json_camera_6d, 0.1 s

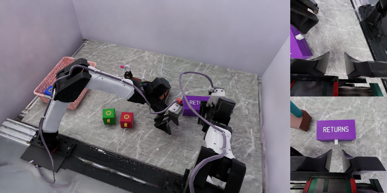R 264 85 844, 8 -27 96, 100 7 -6, 35. L 123 135 832, 70 71 8, -58 63 -51, 56. Camera 799, -1 -62 -78
{"right": {"position": [0.264, 0.085, 0.844], "rotation": [0.051, -0.960, -0.276, 0.996, 0.071, -0.061], "gripper": 0.035}, "left": {"position": [0.123, 0.135, 0.832], "rotation": [0.418, -0.311, -0.854, -0.582, 0.629, -0.514], "gripper": 0.056}}

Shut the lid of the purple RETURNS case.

{"right": {"position": [0.263, 0.077, 0.841], "rotation": [0.036, -0.956, -0.291, 0.998, 0.051, -0.043], "gripper": 0.036}, "left": {"position": [0.123, 0.135, 0.832], "rotation": [0.418, -0.311, -0.854, -0.583, 0.629, -0.514], "gripper": 0.056}}
